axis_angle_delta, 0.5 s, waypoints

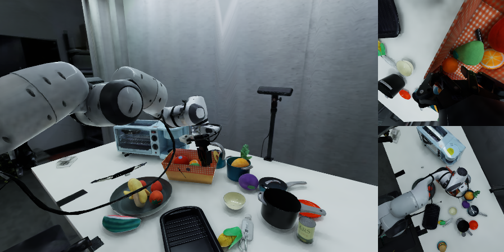R 755 70 59, -9 -22 -97, 53 81 -24, 62. Camera 110 -418 499, 71 65 -27, 66 -75 -5

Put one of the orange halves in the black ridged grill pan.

position: -0.1 -0.6 -2.1; rotation: -0.79 -0.60 -0.09 0.3; gripper: 6.1
